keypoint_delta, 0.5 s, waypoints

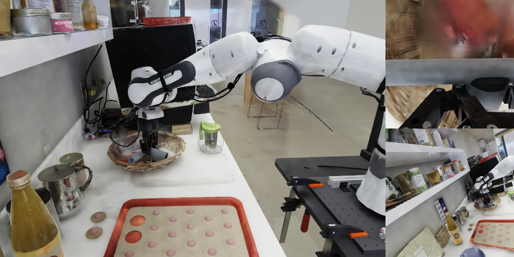R -161 493 905, 7 99 -14, 22 12 97, 44. Camera 514, 0 38 93, 100 0 0

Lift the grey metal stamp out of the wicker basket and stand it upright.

R506495500509505538491496459
